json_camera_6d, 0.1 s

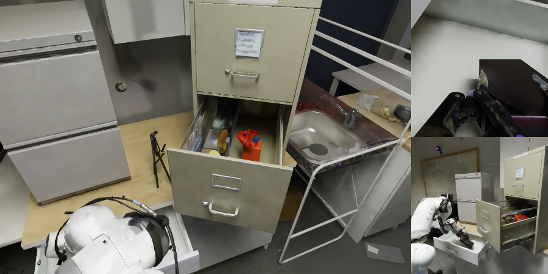R -254 426 1054, 72 25 64, 51 43 -74, 55. Camera 929, -1 -78 -63
{"arm": {"position": [-0.254, 0.426, 1.054], "rotation": [0.468, -0.864, -0.185, 0.509, 0.434, -0.743], "gripper": 0.055}}

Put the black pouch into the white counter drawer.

{"arm": {"position": [-0.264, 0.418, 1.057], "rotation": [0.478, -0.855, -0.202, 0.542, 0.468, -0.698], "gripper": 0.016}}
